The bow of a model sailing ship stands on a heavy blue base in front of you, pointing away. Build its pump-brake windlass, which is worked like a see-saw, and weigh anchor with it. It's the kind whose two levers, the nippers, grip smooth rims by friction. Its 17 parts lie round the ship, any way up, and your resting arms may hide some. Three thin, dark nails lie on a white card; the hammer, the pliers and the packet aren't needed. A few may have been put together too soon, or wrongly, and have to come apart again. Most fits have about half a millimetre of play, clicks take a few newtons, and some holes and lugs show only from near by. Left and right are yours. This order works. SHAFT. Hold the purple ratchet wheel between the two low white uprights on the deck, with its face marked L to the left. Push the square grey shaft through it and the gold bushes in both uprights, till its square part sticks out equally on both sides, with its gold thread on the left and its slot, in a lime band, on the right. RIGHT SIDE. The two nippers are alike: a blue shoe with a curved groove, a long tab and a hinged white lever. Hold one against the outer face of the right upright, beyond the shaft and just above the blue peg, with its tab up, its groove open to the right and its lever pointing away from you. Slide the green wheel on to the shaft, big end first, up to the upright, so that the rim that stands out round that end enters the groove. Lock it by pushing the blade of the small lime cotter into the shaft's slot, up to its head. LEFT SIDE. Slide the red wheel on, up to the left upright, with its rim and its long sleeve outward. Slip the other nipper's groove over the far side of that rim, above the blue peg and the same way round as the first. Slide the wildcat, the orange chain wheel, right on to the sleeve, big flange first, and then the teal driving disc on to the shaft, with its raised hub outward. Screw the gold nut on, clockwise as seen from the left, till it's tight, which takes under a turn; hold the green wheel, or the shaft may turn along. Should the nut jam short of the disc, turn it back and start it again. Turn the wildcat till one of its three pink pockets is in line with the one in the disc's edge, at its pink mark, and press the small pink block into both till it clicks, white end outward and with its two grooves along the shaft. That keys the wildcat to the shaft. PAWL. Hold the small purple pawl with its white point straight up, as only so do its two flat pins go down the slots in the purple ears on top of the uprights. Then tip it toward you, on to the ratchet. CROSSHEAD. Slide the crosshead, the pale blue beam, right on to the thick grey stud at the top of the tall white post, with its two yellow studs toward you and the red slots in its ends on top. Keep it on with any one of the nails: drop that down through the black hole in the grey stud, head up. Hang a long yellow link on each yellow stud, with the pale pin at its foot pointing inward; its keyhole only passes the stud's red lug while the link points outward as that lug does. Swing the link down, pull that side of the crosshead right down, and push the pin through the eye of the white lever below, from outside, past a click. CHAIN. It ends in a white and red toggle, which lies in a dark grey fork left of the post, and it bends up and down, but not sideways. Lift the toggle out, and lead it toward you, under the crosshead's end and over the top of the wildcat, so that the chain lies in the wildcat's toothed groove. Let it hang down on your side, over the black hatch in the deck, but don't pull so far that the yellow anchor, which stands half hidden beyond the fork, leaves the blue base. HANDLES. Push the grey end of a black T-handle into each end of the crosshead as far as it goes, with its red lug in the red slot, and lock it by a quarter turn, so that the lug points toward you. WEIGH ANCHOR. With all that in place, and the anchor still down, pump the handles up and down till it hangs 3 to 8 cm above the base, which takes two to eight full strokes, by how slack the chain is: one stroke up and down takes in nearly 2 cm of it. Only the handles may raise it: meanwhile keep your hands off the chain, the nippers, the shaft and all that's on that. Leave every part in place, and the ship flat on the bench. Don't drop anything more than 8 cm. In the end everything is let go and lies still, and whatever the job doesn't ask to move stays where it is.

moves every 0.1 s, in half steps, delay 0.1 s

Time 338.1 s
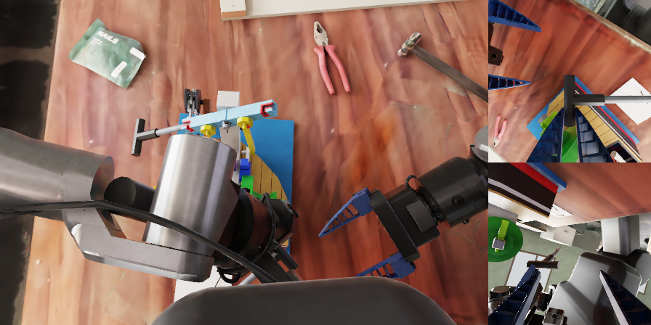C569 R533657269416535459552531420081e610588257 L514655274537593502420533450015e425580277

L574516487505524497490
L566506493504512498490
L556502496e556518509
L530500498e531516504
